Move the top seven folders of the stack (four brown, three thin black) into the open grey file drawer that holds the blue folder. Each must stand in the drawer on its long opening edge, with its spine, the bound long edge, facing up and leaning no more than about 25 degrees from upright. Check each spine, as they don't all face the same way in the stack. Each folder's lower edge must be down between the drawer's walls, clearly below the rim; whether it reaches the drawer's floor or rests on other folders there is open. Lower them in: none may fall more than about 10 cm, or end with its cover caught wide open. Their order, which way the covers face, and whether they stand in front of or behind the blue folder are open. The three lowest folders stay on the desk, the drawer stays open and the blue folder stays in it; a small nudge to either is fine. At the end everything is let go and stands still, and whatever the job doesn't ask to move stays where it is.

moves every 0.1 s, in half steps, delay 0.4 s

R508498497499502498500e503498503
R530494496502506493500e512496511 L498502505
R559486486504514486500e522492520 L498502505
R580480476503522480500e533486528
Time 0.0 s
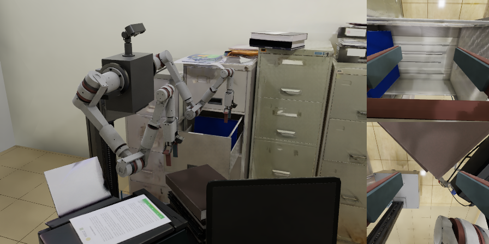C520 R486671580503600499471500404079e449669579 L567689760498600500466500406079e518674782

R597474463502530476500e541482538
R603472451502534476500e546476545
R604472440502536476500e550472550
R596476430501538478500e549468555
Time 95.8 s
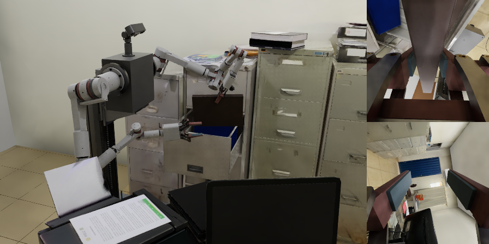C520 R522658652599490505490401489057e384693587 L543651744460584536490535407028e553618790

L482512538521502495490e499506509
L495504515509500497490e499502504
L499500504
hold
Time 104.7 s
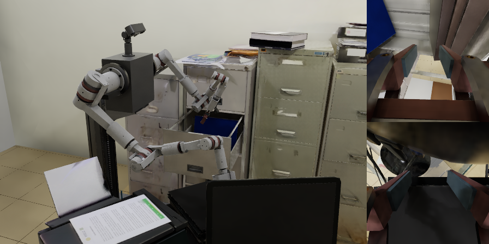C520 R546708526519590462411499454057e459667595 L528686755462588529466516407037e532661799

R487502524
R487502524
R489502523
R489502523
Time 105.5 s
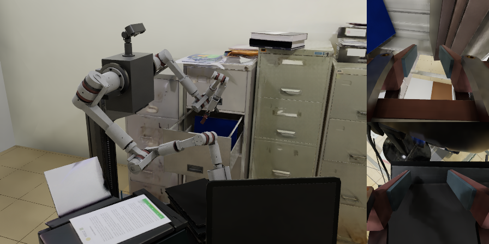C520 R541707534520590461412499453057e455672601 L528686755462588529466516407037e532661799

R489502523
R492478513
R498452505
R503440501
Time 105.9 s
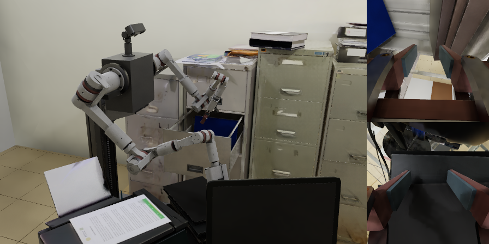C520 R539707538520590461412499453057e454674603 L528686755462588529466516407037e532661799

R504438499
R502464499
R502490499
hold
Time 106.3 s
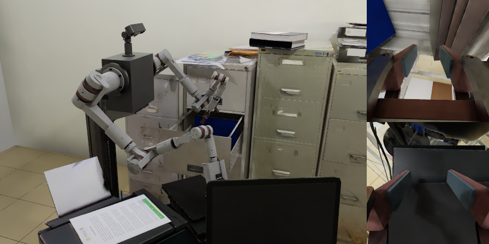C520 R538699541519591463411499454057e456673604 L528686755462588529466516407037e532661799

hold
R497502503498498501500e495506504
R490506514489494504500e483518512
R482510532477488508500e467534527
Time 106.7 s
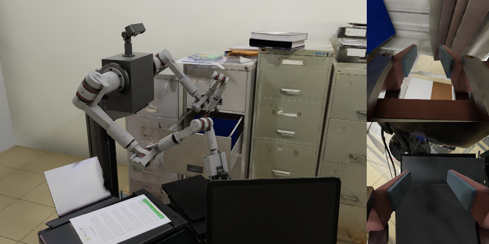C520 R538695541520590462411500454057e457672604 L528686755462588529466516407037e532661799

R474512554468482511500e451546541
R471510578462478512500e437554550
R470506606459472510500e423556557
R469500634458466508500e414556562
R467492658462462505500e407550567
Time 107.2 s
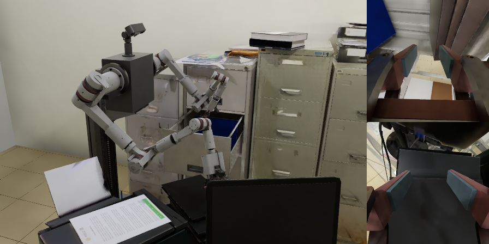C520 R533697550518583447417484447057e448679610 L528686755462588529466516407037e532661799

R462486675466458501500e403544566
R457480677474460499500e403534562
R451474672479464495500e409524560
R451470660485466493500e416516551
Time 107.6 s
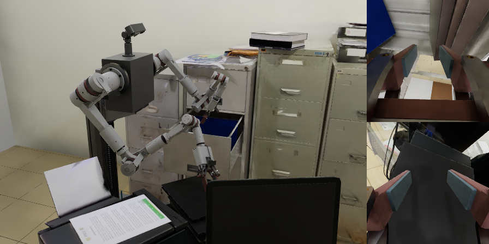C520 R527696578530565431433462436057e431689622 L528686755462588529466516407037e532661799

R451472638492470494500e428510543
R461476601496478495500e449504531
R476486557499488496500e470502517
R489496523e488500508
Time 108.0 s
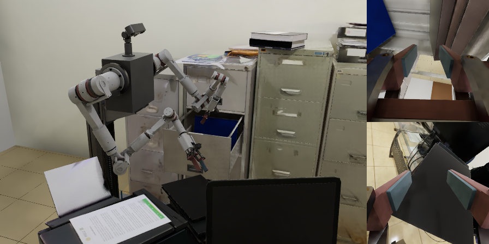C520 R517689613551553432451454426057e414694633 L528686755462588529466516407037e532661799

R499500504
hold
hold
hold
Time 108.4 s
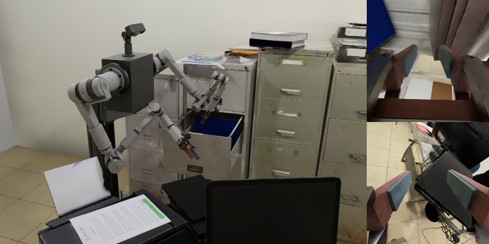C520 R513687624557551436456454423057e407695637 L528686755462588529466516407037e532661799

R495510493493500505500e495502498
R483538476474502518500e485504493
R468566458450504533500e474506488
R455580450433502543500e464508481
R447574453425498546500e457508479
R445560460419496548500e454508478
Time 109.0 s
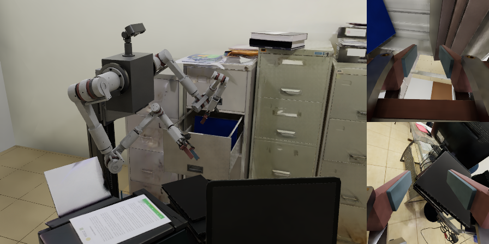C520 R511691621553546429459440431057e404696637 L528686755462588529466516407037e532661799

R453546474424494544500e461506480
R467530491441492532500e469504484
R480516497464494519500e480502490
R491508499486498507500e490500497
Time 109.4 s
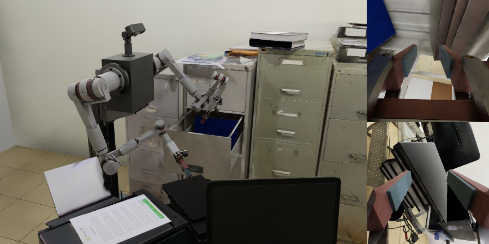C520 R500705612543515411487403477057e396697633 L528686755462588529466516407037e532661799

hold
hold
hold
hold
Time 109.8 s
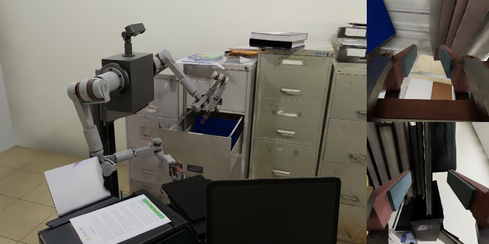C520 R496708611544500410500400500057e392698631 L528686755462588529466516407037e532661799

R513502476e505502485
R535502432e515504459
R538498421e517504453
R518496455e508502476
R502498489
R500500500
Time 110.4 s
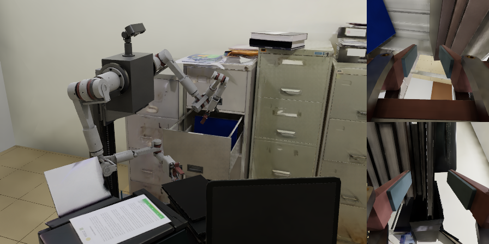C520 R500709603544500410500400500057e393698628 L528686755462588529466516407037e532661799

hold
hold
R501500502500500500460 L500500500500500500510
R500500500500500500460 L500500500500500500510
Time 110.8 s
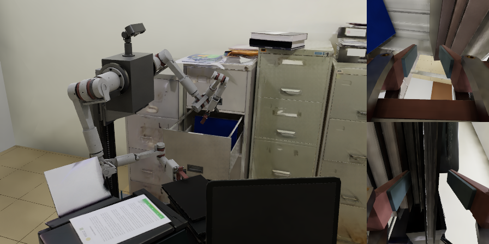C520 R501708598544499410500400501057e394698624 L528686755462588529466516407037e532661799

R500500500500500500460 L500500500500500500507
R500500500500500500475
R500500500500500500486
R500500500500500500486
R500500500500500500486
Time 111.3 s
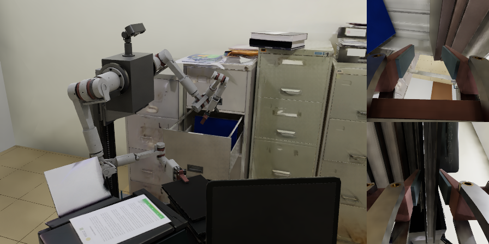C520 R502708598544500410500400500016e394698624 L528686755462588529466516407046e532661799

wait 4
R503472501e499500498
R503418501495500498490e501500496
R500406500494500496490e500500494
R499450498e501500496
R499492498
hold
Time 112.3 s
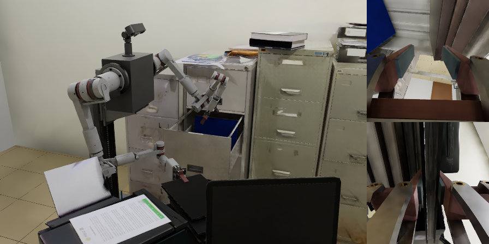C520 R501702599544500410501400501016e394698624 L528686755462588529466516407046e532661799

hold
hold
R511496502500496500490e502500495
R540494511504486501490e509500484
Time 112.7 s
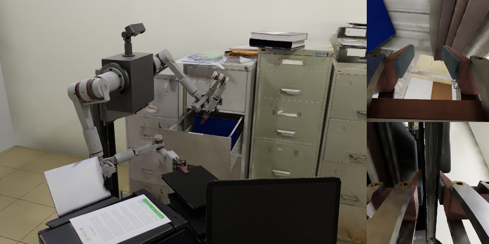C520 R501696600544498410500400502016e394698623 L528686755462588529466516407046e532661799

R577484526509470501490e516500469
R603468544511458500490e522500454
R615450567512448498490e528498448
R617426596511438494490e531496438
R600404620507434489490e530492436
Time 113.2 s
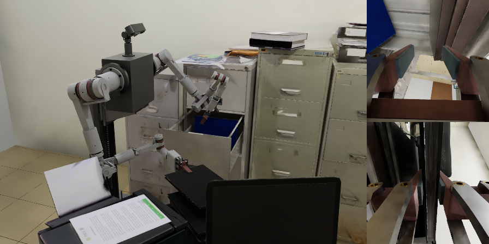C520 R510695602554502416501400498016e396698620 L528686755462588529466516407046e532661799

R569392628504436486490e529490439
R542382636502438482490e528488441
R514394618500448483490e521488450
R498416590499460485490e516490462
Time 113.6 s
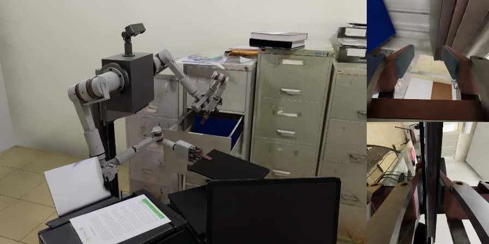C520 R537678626589505455500401490016e402697607 L528686755462588529466516407046e532661799

R493448553499478490490e509494478
R497478520499492496490e506498492
hold
hold
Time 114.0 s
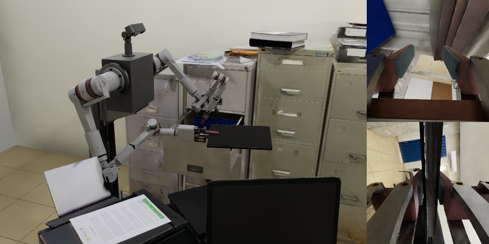C520 R540660649599495487494401488016e406695599 L528686755462588529466516407046e532661799

hold
hold
hold
hold
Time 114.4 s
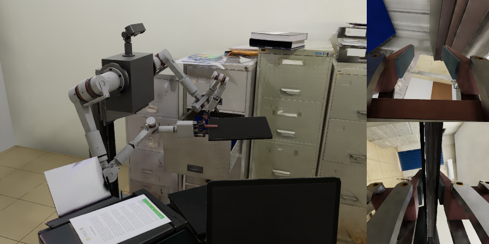C520 R540658651599494491493401488016e407695596 L528686755462588529466516407046e532661799

hold
L502500495496500501500e500500500
L505498477490500508500e500500494
L507496455481498513500e501498485
L512492432471498519500e501498478
L519486415461498522500e501498472
L528478399451498524500e501498468
L536468387443496525500e502496463
L544456380437494525500e500494460
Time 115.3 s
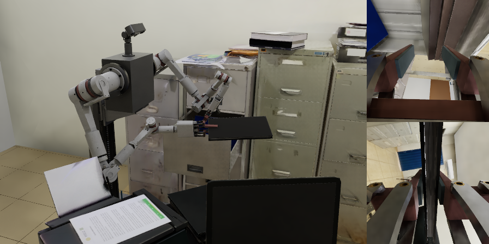C520 R540657651599494491493401488016e407695596 L529686746454587517466500406046e532661796

L552446378433494522500e499494456
L560438381430492518500e499492456
L566434392431488516500e498494458
L571432401434486513500e497492456
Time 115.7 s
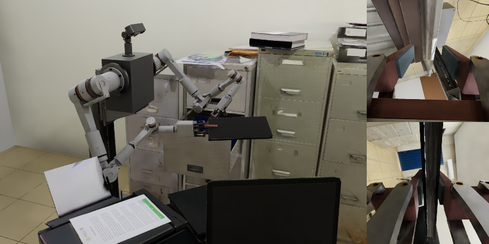C520 R540657651599494491493401488016e407695596 L537679723439577481471455415046e532661789

L570430411435484508500e498492458
L568438427443484506500e495494463
L560448443453484506500e497492467
L552454454462486505500e498492471
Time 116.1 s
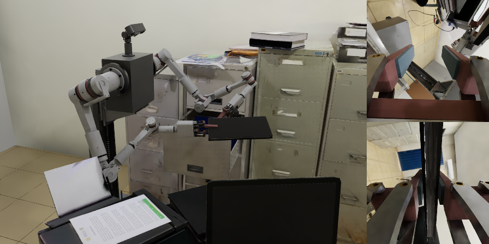C520 R540657651599494491493401488016e407695596 L553663696435545438485413453046e532659779

L538470470473490501500e500494481
L522482484485494501500e499496490
L507492495494498502500e499500496
hold
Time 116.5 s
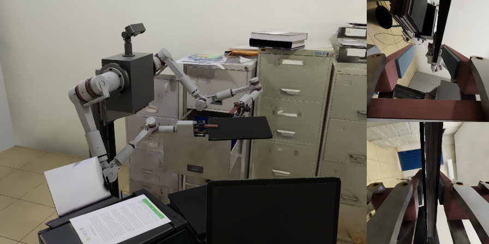C520 R540657651599494491493401488016e407695596 L565653684442518421491402484046e531658773

hold
hold
hold
L502506463e502490482
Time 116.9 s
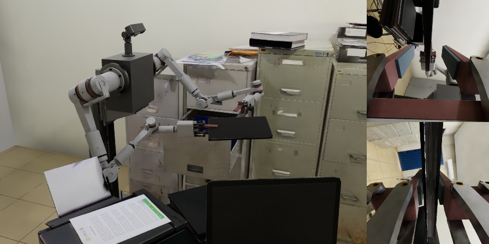C520 R540657651599494491493401488016e407695596 L567651683444514419492401488046e531656770

L499514396e507470447
L491516386e505466441
L490506442e501480468
L496500489
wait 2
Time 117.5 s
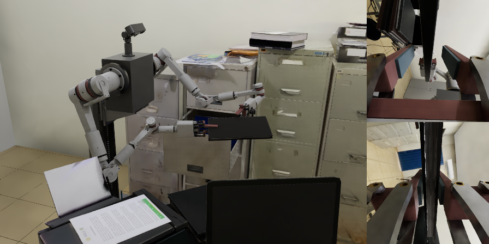C520 R540657651599494491493401488016e407695596 L566653666444513419492401489046e532654766

hold
L500500500500500500460
L500500500500500500460
L500500500500500500465
L500500500500500500485
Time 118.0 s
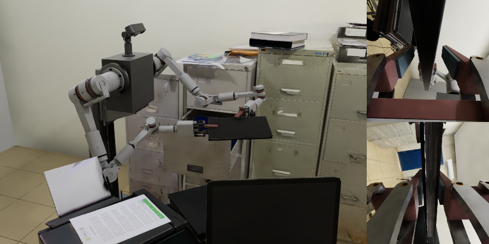C520 R540657651599494491493401488016e407695596 L566653665443513419493401489046e532652763

L500500500500500500485
L500500500500500500485
hold
hold
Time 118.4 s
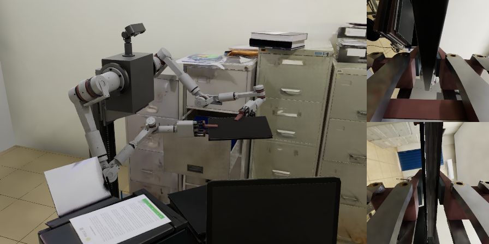C520 R540657651599494491493401488016e407695596 L566654665443514419492401489016e532652763

hold
hold
R500500500500500500540
R500500500500500500540
R500500500500500500535
R499502498500500500515
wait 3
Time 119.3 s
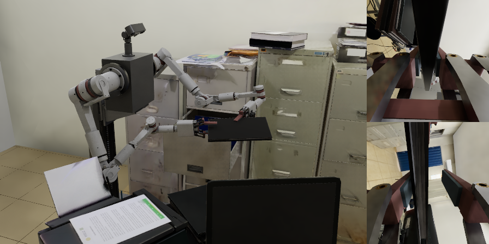C520 R540656651599492491491401489055e407695596 L566655666443515419493401487016e532653763

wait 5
R466506506e471504496
R402514516500494500500e414506484
R388516519500492500500e401502478
R445510507e452500490
R488504502
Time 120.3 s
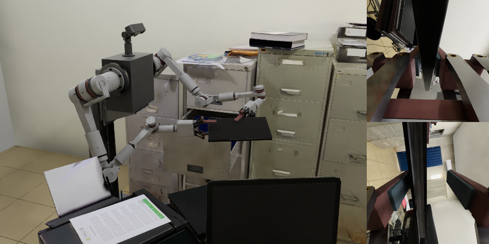C520 R538654651599491491490401489056e404695596 L566655666443515419493401487016e532653763

hold
hold
hold
L503494508503502501490e506494504
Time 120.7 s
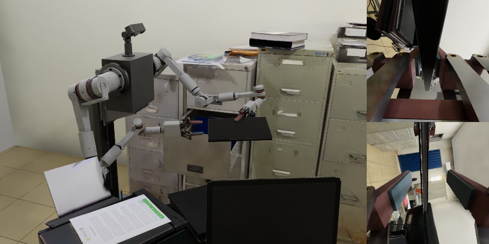C520 R523658654599492494491401489056e393695593 L566655666443515419493401487016e532652763

L506476530511504500490e520480514
L512454557523506498490e533464527
L517436583531508497490e546446539
L520424603539506497490e553430549
L521420620545502495490e552422558
L518420629549498493490e549416561
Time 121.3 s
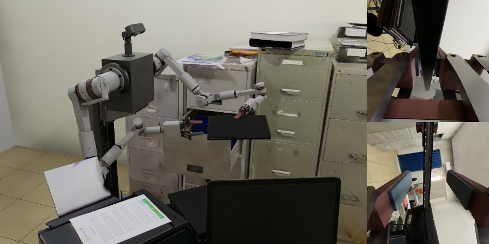C520 R523658654599492494491401489056e393695593 L567650672440522423493403479016e536647766

L516424630551494495490e543414561
L515428626549490493490e536416559
L513438608540488492490e524432551
L507452585531490493490e517446541
